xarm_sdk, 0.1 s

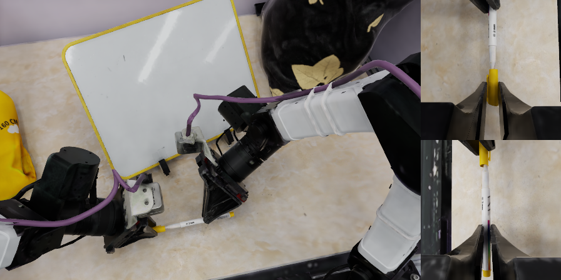R 178 -62 52, -29 80 -52, 87 0 -49, 9. L 170 39 54, 4 -82 -58, -100 -1 -5, 13. Camera -113 -7 717, 56 -12 -82, -20 -98 0
right.set_servo_cartesian([177.7, -61.8, 52.5, -137.0, -44.6, 56.9])
right.set_gripper_position(88)
left.set_servo_cartesian([169.8, 39.0, 54.3, -175.0, -54.6, -93.3])
left.set_gripper_position(125)

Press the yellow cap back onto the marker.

right.set_gripper_position(0)
left.set_servo_cartesian([170.5, 40.3, 54.1, -174.4, -54.5, -93.2])
left.set_gripper_position(0)
